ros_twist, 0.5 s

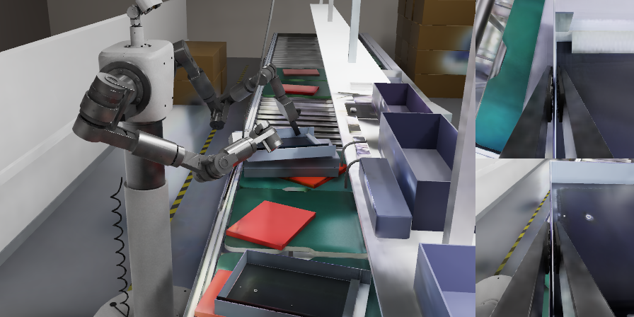R 334 303 158, -26 80 -53, 95 31 0, 3. L 542 578 147, 40 13 -91, 30 -95 0, 3. Camera 518 -1776 872, -10 93 -34, 99 10 0

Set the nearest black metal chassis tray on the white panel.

right_twist: {linear: {x: -0.012, y: 0.015, z: -0.031}, angular: {x: 0.00, y: 0.00, z: 0.00}}
right_gripper: {position: 0.000}
left_twist: {linear: {x: -0.011, y: 0.015, z: -0.032}, angular: {x: 0.00, y: 0.00, z: 0.00}}
left_gripper: {position: 0.000}
